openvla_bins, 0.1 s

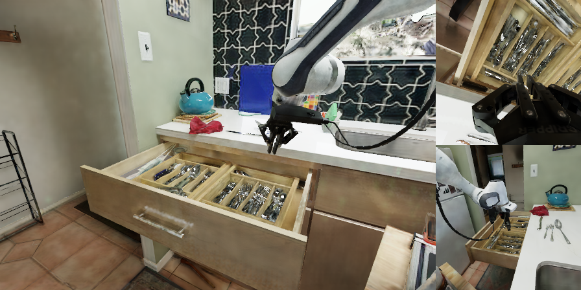R 187 17 725, -13 87 47, -99 -11 -8, 14. Camera 298, 0 -94 -34

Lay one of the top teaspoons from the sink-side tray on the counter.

128 139 130 124 141 131 44
